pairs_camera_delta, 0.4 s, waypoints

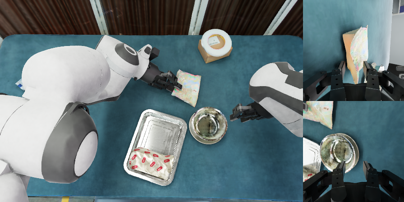R 294 55 746, -33 36 88, 94 12 31, 36. L 90 -53 877, 80 41 44, 54 -17 -82, 37. Camera 831, -1 -37 -93

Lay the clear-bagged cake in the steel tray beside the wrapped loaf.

R: position x=+0 y=-1 z=+0 rotation rx=+0.1 ry=-0.1 rz=+0.0 grip=-1 | L: position x=-1 y=+2 z=-2 rotation rx=-0.1 ry=-0.1 rz=+0.1
